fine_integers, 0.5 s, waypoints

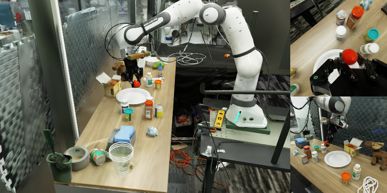R 599 72 135, -32 26 -91, 57 82 3, 39. Camera 201 1320 769, 23 -85 -48, -96 -27 0
59924,7239,13456,-8068,-26132,-2160,3944

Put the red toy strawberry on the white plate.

64544,525,8015,-7585,-26416,-1567,8
